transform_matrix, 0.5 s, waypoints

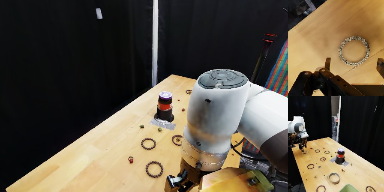R 398 420 48, 1 3 -100, 55 83 3, 80. Camera 357 658 484, 55 -67 -50, -78 -63 -1
matrix: -0.835 0.550 0.007 0.398 0.550 0.835 0.026 0.420 0.008 0.026 -1.000 0.048; gripper: 0.080

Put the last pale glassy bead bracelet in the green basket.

matrix: -0.833 0.553 0.003 0.398 0.553 0.833 -0.001 0.430 -0.002 0.001 -1.000 0.021; gripper: 0.079
